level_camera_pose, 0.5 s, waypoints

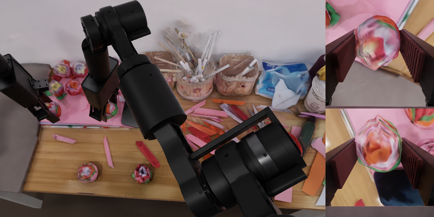R -216 703 369, -18 98 9, 44 0 90, 49. L -385 704 371, 6 100 3, 40 0 -92, 47. Camera 761, -7 88 46, 100 8 0
R446676342482598509544500590049 L404676343506600503540500408047

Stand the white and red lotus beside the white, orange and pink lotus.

R446676342482598509544500590048 L411680316503600502538501408047
